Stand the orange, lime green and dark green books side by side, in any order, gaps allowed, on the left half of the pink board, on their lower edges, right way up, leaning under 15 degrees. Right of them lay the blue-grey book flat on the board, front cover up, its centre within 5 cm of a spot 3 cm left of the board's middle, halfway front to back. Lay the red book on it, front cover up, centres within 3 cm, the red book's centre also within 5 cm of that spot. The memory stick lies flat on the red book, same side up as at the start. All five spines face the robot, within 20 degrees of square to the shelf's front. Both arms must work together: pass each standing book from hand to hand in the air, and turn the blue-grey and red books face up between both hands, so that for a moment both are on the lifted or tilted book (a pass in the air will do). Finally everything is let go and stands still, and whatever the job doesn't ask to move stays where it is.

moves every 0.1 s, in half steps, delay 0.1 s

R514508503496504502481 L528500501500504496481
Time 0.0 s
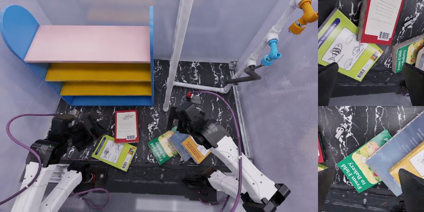C564 R526678313487581557598521493098 L434686301528582551577450539099

R528514507490508502481 L554502499500508490481
R540520508486512505460 L582502496499510486460
R544522508484512505467 L590500502501504482467
R542524502484508505475 L592496508503498480475
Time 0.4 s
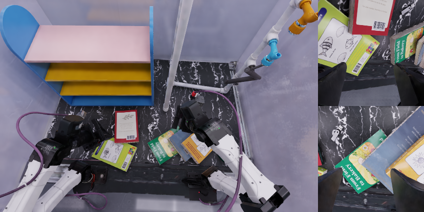C564 R530680315490583555596522485064 L443687298536582545579448533064

R528520499488502503494 L565492517505492484494
R528520499486502503467 L567490517505488482466
R530520501486502505467 L573488515505488480466
R540524502482506505475 L590490504505490478475
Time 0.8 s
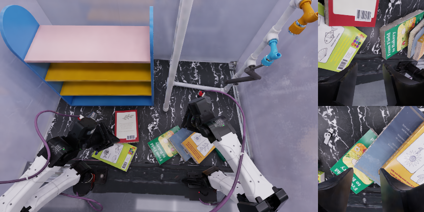C564 R536683316491586550595523477030 L454688296542580543576443531029

R532520501486504503500 L570490507503490482500
R530522499484502505484 L571488513505486480484
R534524500484502507484 L577486514505482476484
R546530504480506507490 L593486510505484474491
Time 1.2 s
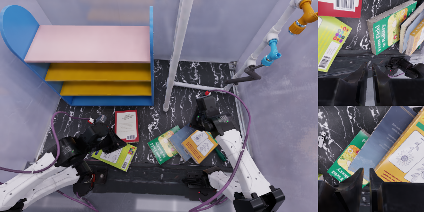C564 R542685317492589545592524470005 L464688293548578541572439532005

R538524502484504505500 L574486509505486478500
R534524500482502505500 L577486516505482478500
R538526500482504507500 L581486518507480476500
R552530504478508509500 L597484513509482472500
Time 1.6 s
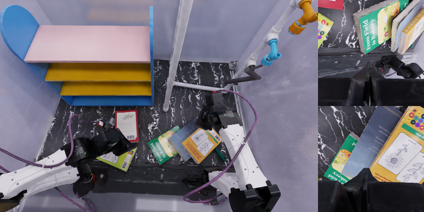C564 R549689318493592538589523461000 L476690292551576541568435535000

R542522502484506507500 L577484514509484476500
R538520502484504507500 L577484516509482476500
R536518502484504509500 L581480516511482475500
R548522506480508511500 L599482511511484473500
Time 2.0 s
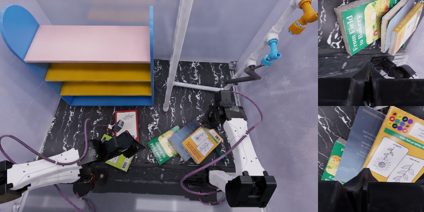C564 R557694319492595529585521452000 L487691291554572543562431537000

R540514506486506509500 L579482510509488478500
R537506510488504509500 L581470514511486475500
R535500514492504508500 L587460512513488471500
R545504518488508509500 L606462503513490471500
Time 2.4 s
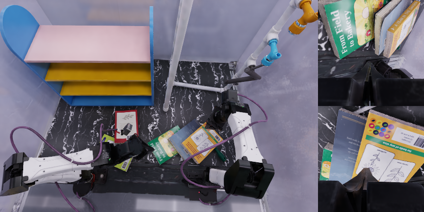C564 R565699319491598519580519443000 L497695289555570546559429537000

R537504514490506506500 L588460506511490473500
R535504510490506506500 L592450508511490471500
R535502512490506508500 L595444510512490467500
R545506514486508509500 L610448503512490467500
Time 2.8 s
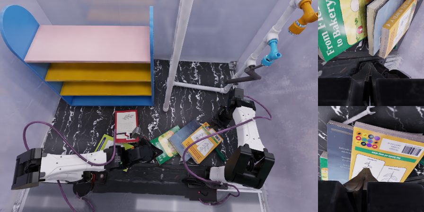C564 R571702320489599513576517437000 L507697287558567547556426536000

R537502512490506506500 L588454504511492473500
R532506508490504506500 L586458504511490473500
R528506507490504506500 L582456508511490471500
R533508510490506506500 L586460506511490471500
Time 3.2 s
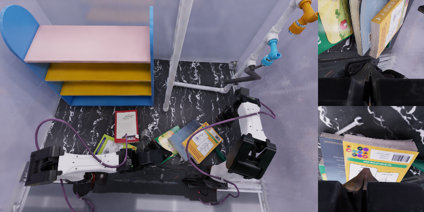C564 R577705321487599507571514431000 L518698286561562549552422535000

R533510510490506506500 L580466502509492474500
R524504507494502506500 L564462505509492476500
R514504507498500504500 L552460508507492476500
R510506506 L545462510507492478500
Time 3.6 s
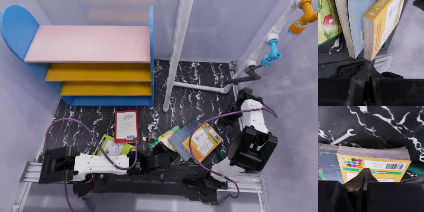C564 R582709322485599502567512427000 L526701284563559551548419534000

R506508506500498504500 L536468508507494480500
R506512504 L534474508505494482500
R506516504498498504500 L532474506505494484500
R506516504 L528478507505494484500
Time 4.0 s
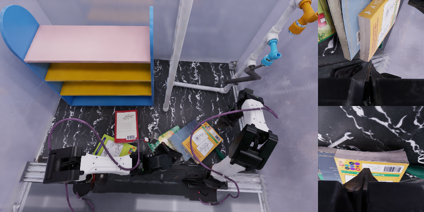C564 R583710322485599501567511426000 L529701285565556552545417533000

R504518502 L526482505505494486500
R502514502 L524478505505494486500
R500510500 L520476507505496488500
R498506498 L516474507505496488500
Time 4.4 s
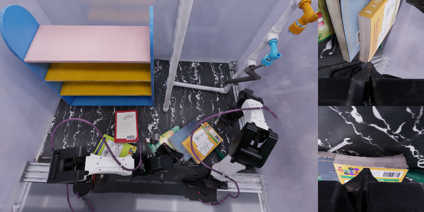C564 R584712323485599501567511426000 L531703284565555552544416533000

R498504496 L514472507506496490500
R498504496 L514474507504494490500
R498504496 L512476507504494492500
R498502496 L512478507504496492500
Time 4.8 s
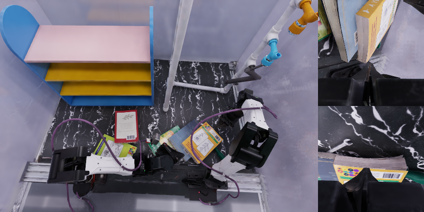C564 R584713323484599501567512427000 L532702285566553553542416533000

R498500496 L512480503504498492500
L510482502502498494500
L508486502
L504492500
